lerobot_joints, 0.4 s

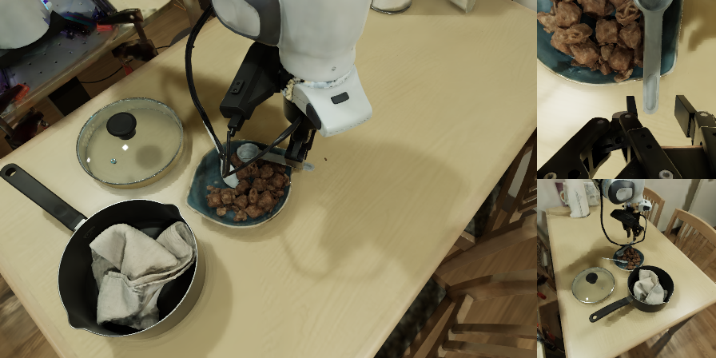R joints 22 45 -16 -89 16 133 -18, 696 110 98, 0 0 -100, -33 94 0, 40. Camera 841 -171 599, -28 36 -89, 78 62 1
{"j1.pos": 22.2, "j2.pos": 45.3, "j3.pos": -16.0, "j4.pos": -89.0, "j5.pos": 16.0, "j6.pos": 132.7, "j7.pos": -18.1, "grip.pos": 46}

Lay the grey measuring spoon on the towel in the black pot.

{"j1.pos": 22.1, "j2.pos": 48.1, "j3.pos": -15.8, "j4.pos": -86.3, "j5.pos": 15.9, "j6.pos": 132.5, "j7.pos": -16.6, "grip.pos": 46}
